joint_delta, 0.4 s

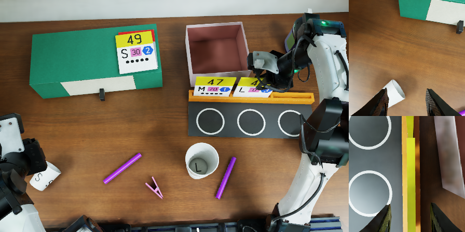R joints -9 125 113 -82 -25 -95, 416 -243 127, 1 44 -90, 100 -7 -2, 34. L joints 38 52 59 -60 14 19, 212 361 241, 60 17 -78, 28 -96 0, 35. Camera 26 38 897, 35 -2 -93, -4 -100 1

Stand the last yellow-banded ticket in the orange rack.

R485447560455504499501 L500500500500500500501
